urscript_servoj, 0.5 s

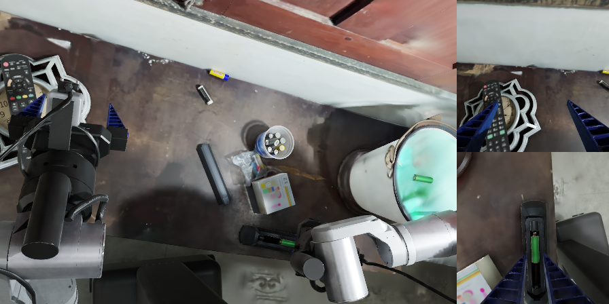R joints -67 -64 97 -141 -55 86 115, 141 -254 62, -9 -34 -94, -97 25 0, 27. L joints -7 9 8 -137 13 83 91, 439 232 201, 80 -9 -60, -11 -99 1, 103. Camera 297 200 866, 8 -34 -94, -3 -94 33
servoj([-1.1780, -1.1170, 1.6987, -2.4576, -0.9637, 1.4982, 2.0088]) # right
rq_move(189) # right
servoj([-0.1297, 0.1518, 0.1358, -2.3831, 0.2353, 1.4486, 1.5952]) # left
rq_move(0) # left

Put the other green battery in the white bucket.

servoj([-1.1571, -1.1036, 1.7080, -2.4403, -0.9356, 1.4933, 2.0089]) # right
